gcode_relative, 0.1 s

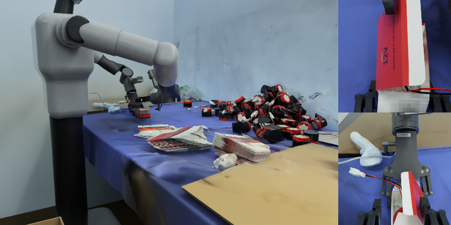R 383 123 99, -2 98 -21, 100 2 0, 48. L 396 194 21, 1 -71 -71, -100 -1 0, 58. Camera -222 -1248 314, 48 86 -18, 87 -48 0

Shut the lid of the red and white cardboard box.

T1 G91 G1 X-1.8 Y-0.2 Z-0.8 A0.0 B0.0 C0.0 S47.8
T2 G91 G1 X0.0 Y0.0 Z0.0 A0.0 B0.0 C0.0 S51.3
